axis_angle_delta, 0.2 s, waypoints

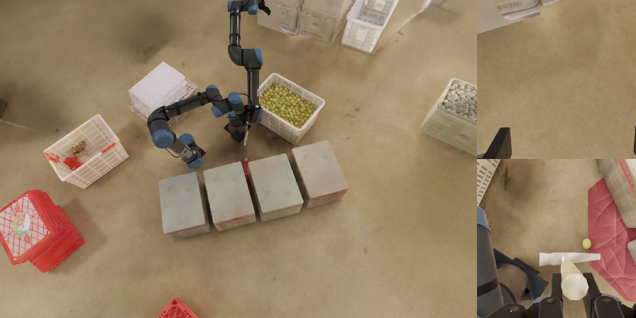R 207 183 501, 6 18 -98, 72 -69 -8, 17. L -530 865 610, -9 49 -87, 99 15 -1, 87. Camera 1175 -363 2165, -41 19 -89, 54 84 -7

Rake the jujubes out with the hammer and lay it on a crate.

right position: 8.4 6.9 3.9; rotation: -0.04 -0.42 0.91 6.1; gripper: 0.0
left position: 0.0 0.0 -0.1; rotation: 0.01 -0.04 -1.00 0.3; gripper: 8.7
